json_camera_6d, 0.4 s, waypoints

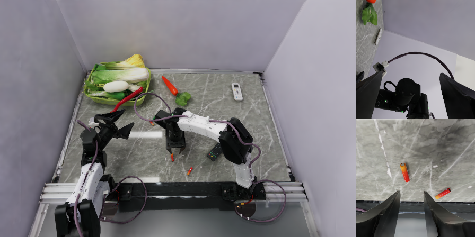R -14 153 950, -3 50 86, 100 -2 5, 38. L -232 -2 870, 41 -73 55, -24 -66 -71, 89. Camera 953, 2 -52 -85
{"right": {"position": [-0.014, 0.153, 0.950], "rotation": [-0.042, -0.865, 0.500, 0.999, -0.022, 0.045], "gripper": 0.038}, "left": {"position": [-0.232, -0.002, 0.870], "rotation": [-0.880, -0.154, 0.448, -0.244, -0.664, -0.707], "gripper": 0.089}}

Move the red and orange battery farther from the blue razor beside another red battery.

{"right": {"position": [-0.029, 0.161, 0.954], "rotation": [-0.115, -0.852, 0.510, 0.993, -0.083, 0.086], "gripper": 0.038}, "left": {"position": [-0.232, -0.002, 0.870], "rotation": [-0.880, -0.154, 0.448, -0.244, -0.664, -0.706], "gripper": 0.089}}
